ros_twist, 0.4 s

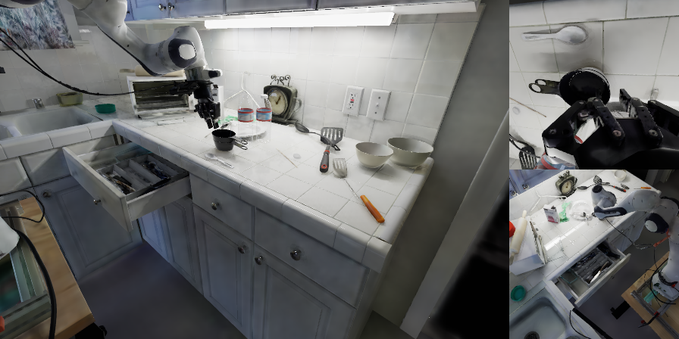R 711 15 299, 12 -21 -97, 0 98 -21, 31. Camera 127 -760 605, 65 60 -46, 69 -73 1

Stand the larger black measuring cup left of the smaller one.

twist: {linear: {x: 0.005, y: -0.006, z: -0.028}, angular: {x: 0.00, y: 0.00, z: 0.00}}
gripper: {position: 0.032}
